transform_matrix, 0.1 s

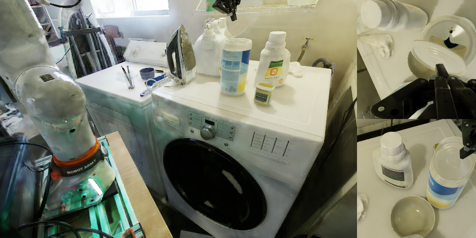R 636 54 290, 40 -7 -91, -92 3 -40, 0. Camera 90 -485 361, 38 73 -56, 86 -50 -8
matrix: -0.054 -0.915 0.399 0.636 -0.997 0.027 -0.072 0.054 0.055 -0.402 -0.914 0.290; gripper: 0.000

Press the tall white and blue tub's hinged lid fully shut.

matrix: -0.021 -0.987 0.159 0.639 -1.000 0.018 -0.019 0.020 0.015 -0.159 -0.987 0.271
